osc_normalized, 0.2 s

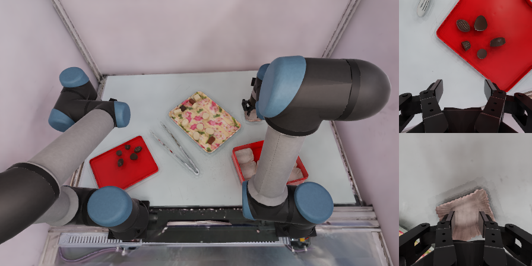R 460 -216 32, 8 2 -100, -24 -97 -4, 35. L 334 408 144, -1 1 -100, -94 34 1, 59. Camera -189 2 960, 51 3 -86, -1 -100 -4

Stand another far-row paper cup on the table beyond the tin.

[-0.001, 0.000, 0.101, 0.000, 0.000, 0.000, 0.18, 0.000, 0.000, 0.000, 0.000, 0.000, 0.000, -0.40]
